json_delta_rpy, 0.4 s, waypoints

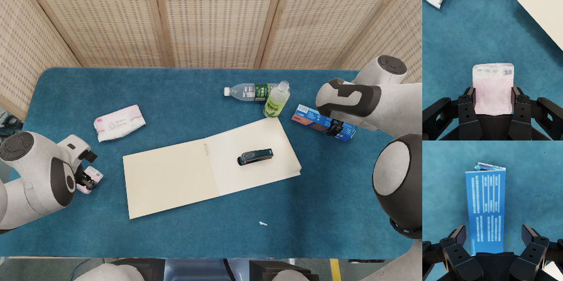R 548 -423 56, -1 0 -100, -92 39 1, 78. L 319 397 58, 0 0 -100, -54 -84 0, 45. Camera 153 6 883, 36 -1 -93, 3 -100 2

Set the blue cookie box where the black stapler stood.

{"right": {"position": {"x": 10.3, "y": -2.9, "z": -28.8}, "rotation": {"roll": 0.2, "pitch": -0.6, "yaw": 0.5}}, "left": {"position": {"x": -0.1, "y": 0.0, "z": 0.0}, "grip": 0.05}}
